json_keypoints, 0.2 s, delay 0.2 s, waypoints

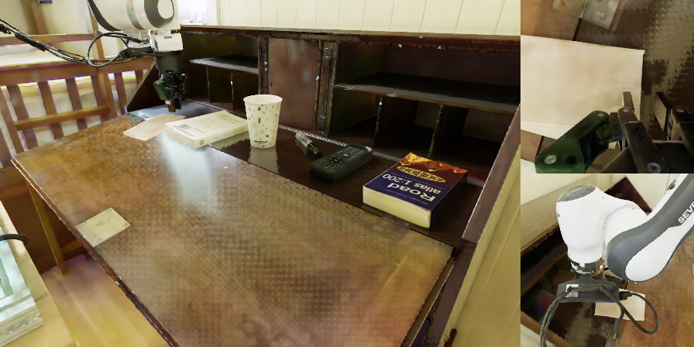R 573 225 31, 1 2 -100, 92 40 2, 27. Camera 83 -642 289, 63 63 -45, 71 -71 -1
{"arm": {"points": [571.1, 223.4, 151.2, 551.2, 215.9, 30.8, 594.0, 234.4, 31.6]}}

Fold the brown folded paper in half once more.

{"arm": {"points": [578.9, 224.0, 158.2, 553.2, 213.3, 38.1, 604.9, 235.6, 38.3]}}
